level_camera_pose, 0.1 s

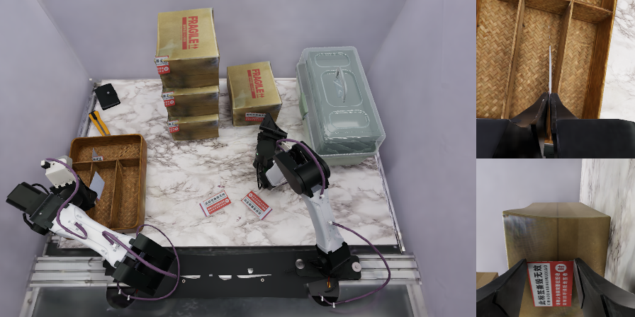R 123 909 625, 39 -1 92, 1 100 0, 52. L -433 828 306, -5 66 75, 95 -20 24, 0. Camera 982, 1 89 46, 100 -1 0
R531727406539499592501600500052 L392707327495566575595480524000

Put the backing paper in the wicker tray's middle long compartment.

R531727407538499592501600500046 L392718326494566575595481524000
